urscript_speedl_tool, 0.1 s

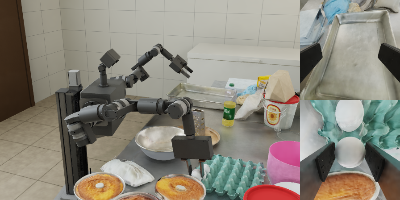R 193 728 1110, 18 98 -10, 87 -21 -44, 43. L 294 613 2247, 77 62 -16, -32 15 -93, 86. Base. Head 0 44. Camera 806, 0 34 94, 100 0 0

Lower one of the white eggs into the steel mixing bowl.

speedl(in_tool([0.006, -0.021, -0.022, 0.04, 0.03, 0.01]), a=5) # right
rq_move(136) # right
speedl(in_tool([0.000, 0.000, 0.000, 0.00, 0.00, 0.00]), a=5) # left
rq_move(0) # left
set_base([0.000, 0.000, 0.00])
set_head([0.00, 0.00])
